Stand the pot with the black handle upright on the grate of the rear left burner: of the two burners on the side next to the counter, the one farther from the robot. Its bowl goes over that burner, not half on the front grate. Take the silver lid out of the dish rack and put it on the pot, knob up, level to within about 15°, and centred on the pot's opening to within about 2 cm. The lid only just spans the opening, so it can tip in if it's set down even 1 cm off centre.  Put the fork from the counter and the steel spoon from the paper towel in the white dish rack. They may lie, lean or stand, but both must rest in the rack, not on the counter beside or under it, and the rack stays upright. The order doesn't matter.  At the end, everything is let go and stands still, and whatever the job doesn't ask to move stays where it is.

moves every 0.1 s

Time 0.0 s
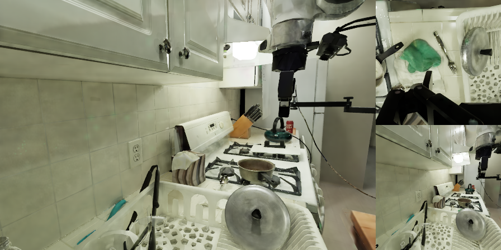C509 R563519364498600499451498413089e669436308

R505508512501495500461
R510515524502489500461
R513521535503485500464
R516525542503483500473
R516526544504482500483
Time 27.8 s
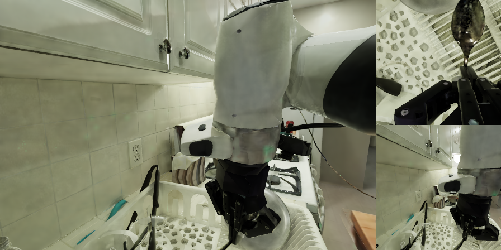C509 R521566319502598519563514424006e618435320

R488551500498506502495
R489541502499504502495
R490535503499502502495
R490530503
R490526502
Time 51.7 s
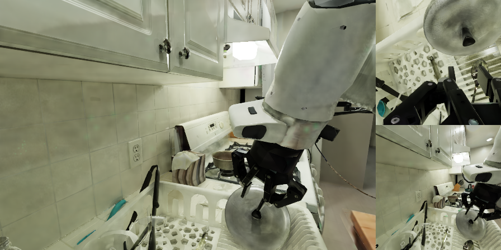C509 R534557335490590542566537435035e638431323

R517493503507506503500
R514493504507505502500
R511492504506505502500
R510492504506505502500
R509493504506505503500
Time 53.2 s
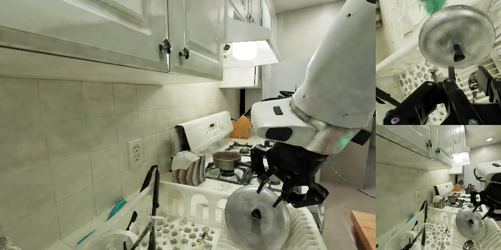C509 R542555336491587549560544434035e644431322

R498499501
R498499500
R498500500
R498500500
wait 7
R498515508501500500510
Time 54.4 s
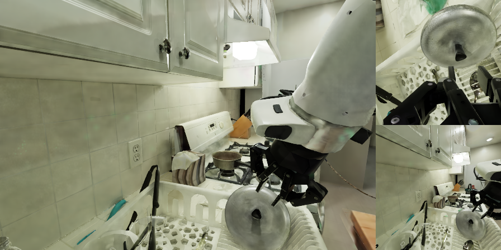C509 R542554336491586550560545434036e643431323

R497527514501500499510
R496537519501500500508
R496534515
R495533513
R495529510
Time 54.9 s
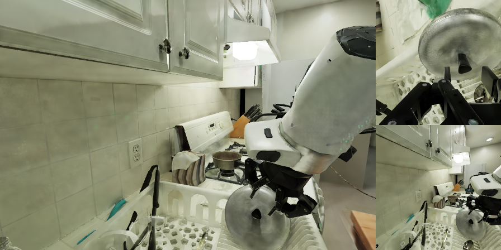C509 R541564342493585553561546435045e635431322

R494525509497500502500
R495522507497500502500
R495519506497500502500
R495516504497500502500
R495514503497500502500
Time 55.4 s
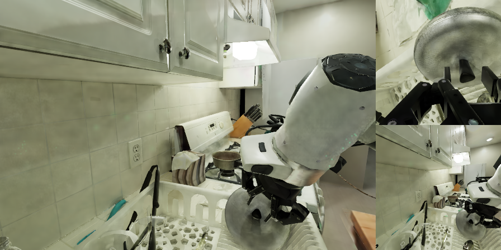C509 R541570346493585553561545435045e629432323

R495513503497500502500
R495513503497500502500
R495513502497500502500
R495511501497500502500
R496509499497500502500
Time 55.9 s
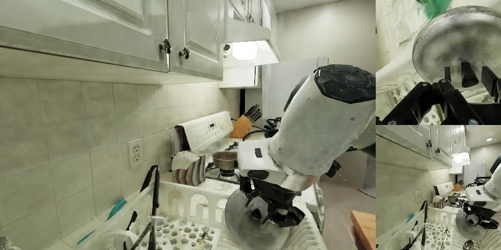C509 R541572347494585553561545435045e626433323

R496507498497500502500
R497505498497500502500
R497505497497499502500
R497504497497499502500
R499504498498500502500
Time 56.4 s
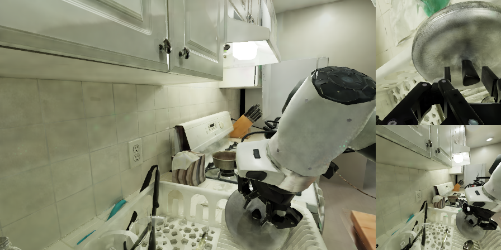C509 R540573347492585552561545435045e625433323

R500503499
R501502498
R502501498
R502500498
R502500499
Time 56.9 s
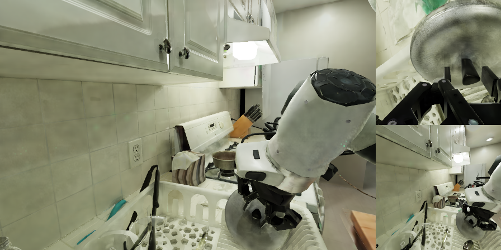C509 R539574347492586551560545434045e625433323

R502500499
R502499500
hold
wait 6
R501498500500500500460
R501498500500500500460
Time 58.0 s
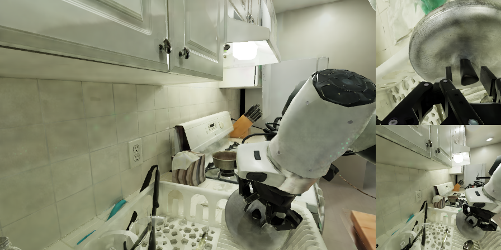C509 R540574347492586551560545434037e625433323

R501499500500500500460
R501499500500500500467
R501500500500500500476
R500500500500500500478
R500500501500500500478
R500500501500500500478
R499484497
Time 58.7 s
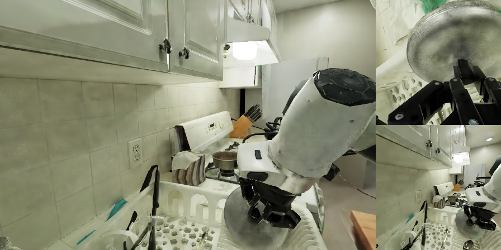C509 R540574347492586551560545434022e627433323

R498468494
R498446492499506503490
R499429493498512505490
R502428501497517508490
R503435509496520510490
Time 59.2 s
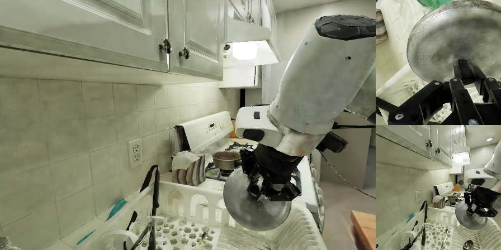C509 R539556346491586550547548425022e639431323

R507454523496520509490
R509471535496520508490
R510485539496518507490
R511497542496517506490
R511503541496516506490
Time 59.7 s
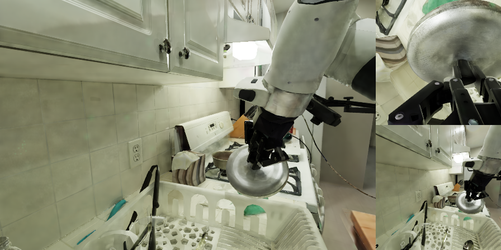C509 R542546359493587549524549416022e651431323

R509506542496515507490
R504506533497510506490
R503506535497510506490
R503506537497511507490
R504507543497513508490
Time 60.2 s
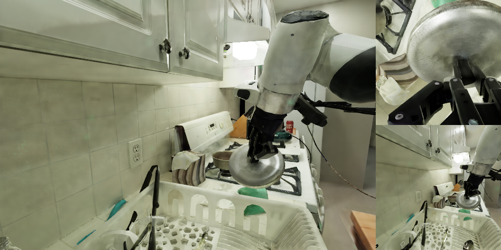C509 R546547373494588546506547412022e651431324

R502507536498510507490
R502509537498511506490
R501510539498512506490
R501511544497513507490
R498510538498511506490
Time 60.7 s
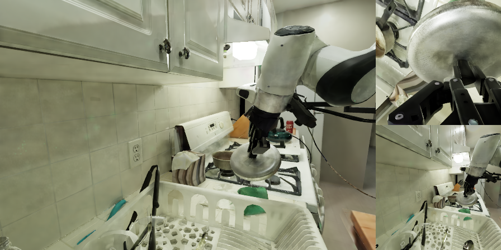C509 R550549387494589544489543411022e650431325

R497510542498511506490
R496509545499512506490
R496509551498513507490
R495508544499511505490
R495509546499511505490
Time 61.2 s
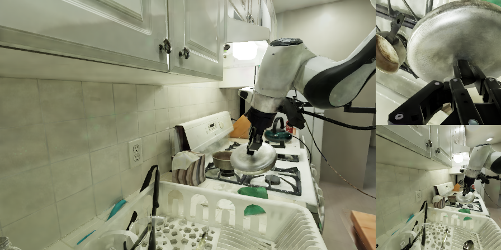C509 R553551400493590543472539412022e646431327

R494510547499512506490
R494511552498514507490
R494510545498512505490
R493511546498512505490
R492511548498513506490
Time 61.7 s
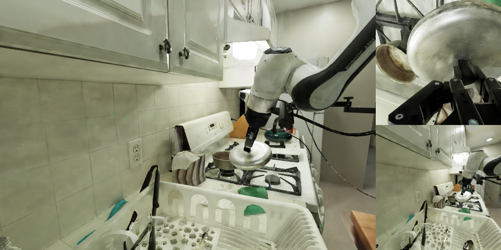C509 R555552414492590542457535417022e640432331

R492512553497514507490
R492511546498512505490
R492512549498511505490
R491513551498511505490
R491513556498512505490
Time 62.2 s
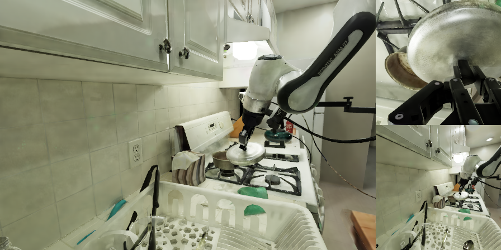C509 R556554428491591540440527425022e632433337

R492512549499509503490
R491512551499509503490
R490513553499510504490
R490513558499512505490
R491513550500509504490
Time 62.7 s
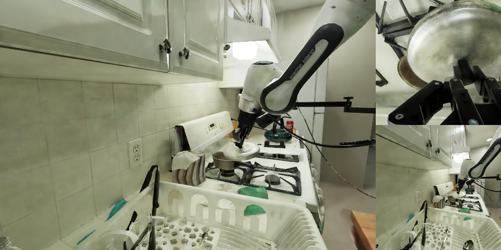C509 R556557443490592539427519435022e624437343

R490514551499509504490
R488515551499509504490
R486515556498511505490
R487514548499508504490
R486516549499508504490
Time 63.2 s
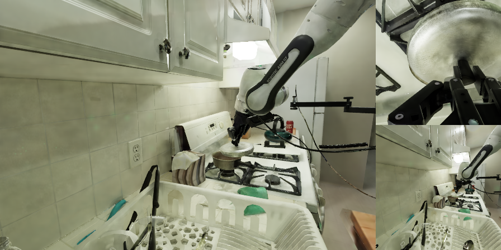C509 R555559458489592538416512446022e616442350

R486517550498509504490
R486517553498510505490
R487516546498508503490
R488517542497507503490
R488517536497506502490
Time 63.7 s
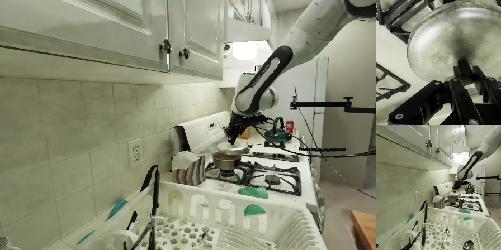C509 R554561473487591539409505458022e611448358

R488515532497506502490
R489514528497505501490
R489514524497504501490
R489513520497503501490
R490513517497503501490
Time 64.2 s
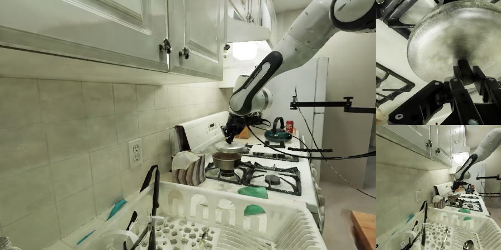C509 R553562481487591539407502464022e608452363

R491513515497503500490
R491513515497503500490
R491513514497503501490
R491513512497502501490
R492512509497501500490
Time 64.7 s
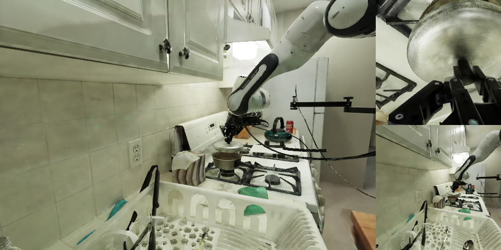C509 R553563484486591539406500467022e607455365

R492512506
R492511504
R492511503
R493511503
R494510504
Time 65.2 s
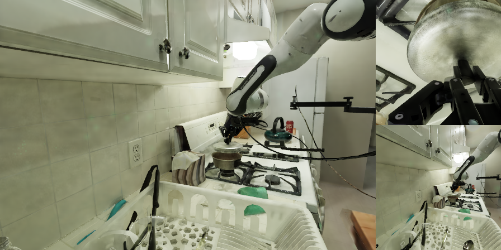C509 R551564485487592537406500467022e606456366

R496507504
R498504503
hold
R501498500
R501497499
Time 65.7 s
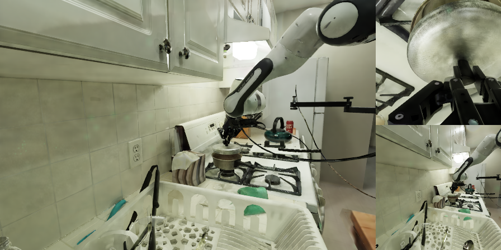C509 R550566486487592537405500468022e605458368

R501498498
R501498498
R501499497
R501499497
R501499497
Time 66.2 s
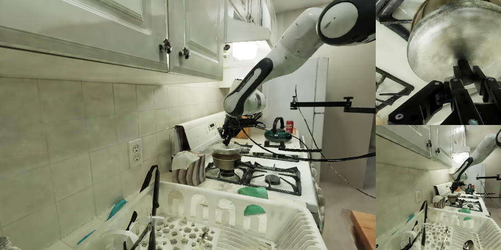C509 R550566486487592537406500467022e605458368

R501499497
R501499497
R501505497
R501511496
R501515496
R501513498
R500514501
R500513503
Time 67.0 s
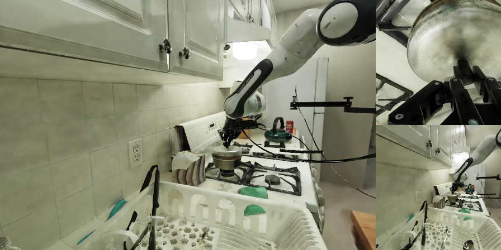C509 R551569484487593535406500467022e605459368

R499515504
R499515504
R499515505
R499514506503500502490
R499511507503500502490
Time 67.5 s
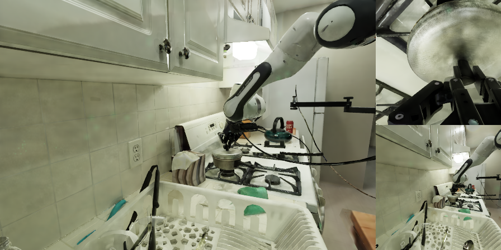C509 R551572484487593534406499467022e604460369

R499508507503501501490
R500507506503501501490
R500507506
R500507506
R500507506
R500507505
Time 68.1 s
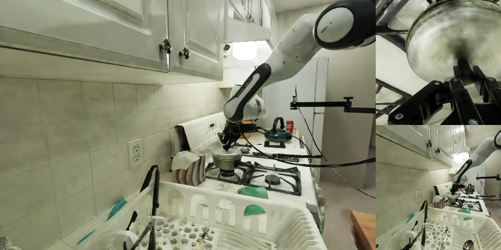C509 R550573485486592536406499467022e604460369

R501506503
R501505501
R501504500
R501503499
R501503499
R501503499
R501503499
R501503499
R501503499
R501503499
R501503499
R501503499
R501503499
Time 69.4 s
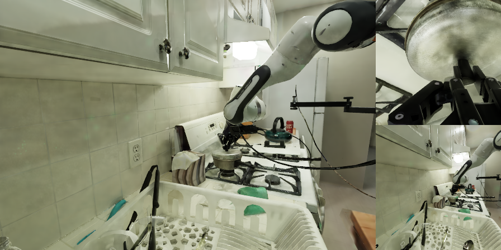C509 R550573486486592537406499467022e604461370

R501502499499500499540
R501502499499500499540
R501502499499500499540
R500497500500500500540
R502476492500499500540
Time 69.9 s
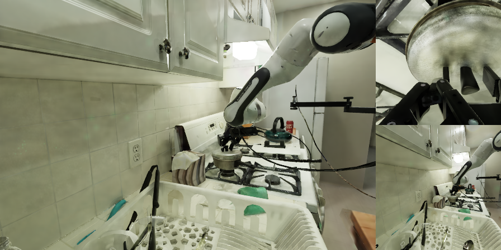C509 R551576485487592536405499468053e603461370

R504458484500499500540
R509445471500499500532
R514437458500499500524
R518437447499499500515
R522441439499499500507
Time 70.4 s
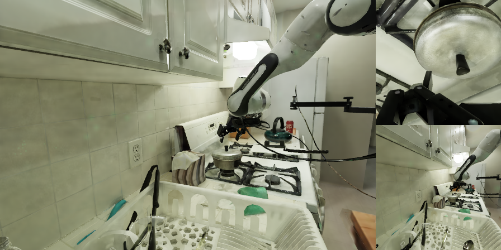C509 R553563479487592538405500468089e607453362

R519456450
R514471463
R510482476
R506489486
R504490491
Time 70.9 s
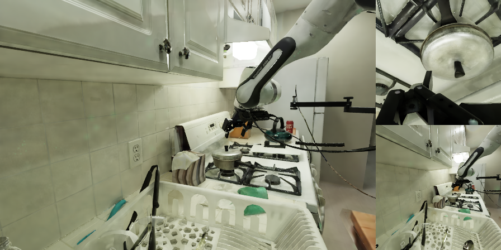C509 R557556469487592536405499468089e613445354

R501489493
R500488494
R500490495
R501494497
R502498498
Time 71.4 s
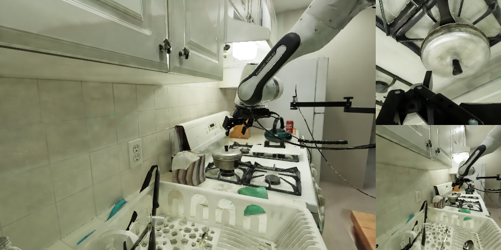C509 R557553468486592537406499467089e615443352

hold
R500502501
R499502502
R498501502
R498501502
R499501502
R499501503
R499501503
R499501503
R499501503
R499501503
R499501503
R499501503
R499500503
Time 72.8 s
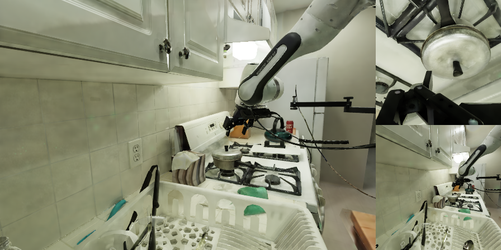C509 R557553467487592536406499467089e615443352

R499500502
hold
hold
hold
hold
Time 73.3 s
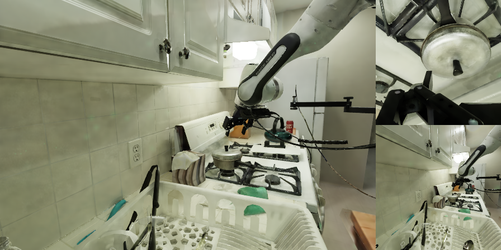C509 R557553468487592537406500467089e615443352

done
